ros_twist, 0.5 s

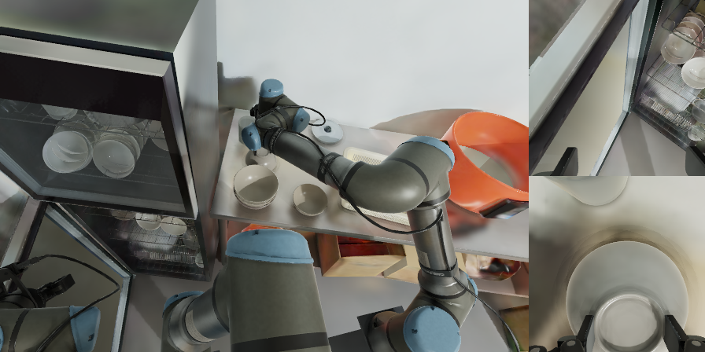R 726 -36 79, -1 0 -100, 3 -100 0, 60. L 288 619 173, 49 19 -85, 36 -93 0, 88. Camera 46 195 939, 53 -20 -82, -21 -97 10

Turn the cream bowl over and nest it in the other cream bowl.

right_twist: {linear: {x: 0.001, y: 0.001, z: 0.061}, angular: {x: 0.00, y: 0.00, z: 0.00}}
right_gripper: {position: 0.020}
left_twist: {linear: {x: 0.000, y: 0.000, z: 0.000}, angular: {x: 0.00, y: 0.00, z: 0.00}}
left_gripper: {position: 0.088}
